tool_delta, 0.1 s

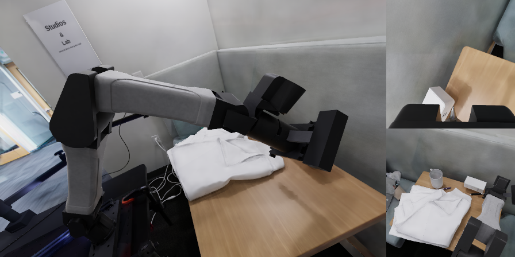R 162 330 306, 68 74 0, -62 57 -54, 8. Camera 477, -19 47 86, 93 37 0

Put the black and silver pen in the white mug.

R487455465513507486492
